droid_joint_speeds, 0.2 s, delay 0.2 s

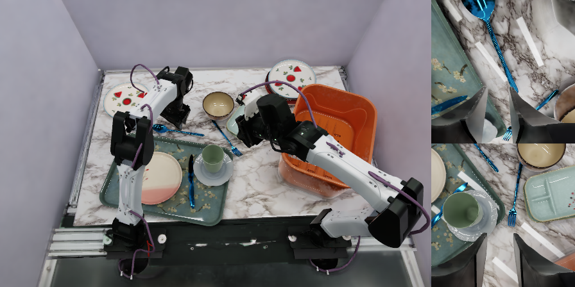R joints 41 74 67 -29 0 0, 280 -53 234, 60 54 -59, 67 -75 0, 32. L joints -19 126 110 -70 -13 -80, 417 170 79, 13 21 -97, 88 -48 2, 27. Camera -167 35 948, 49 0 -87, -1 -100 -1

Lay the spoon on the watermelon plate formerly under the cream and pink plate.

[0.00, 0.00, 0.00, 0.00, 0.00, 0.00, 0.63, -0.10, 0.16, 0.17, -0.10, -0.05, -0.23, 0.69]
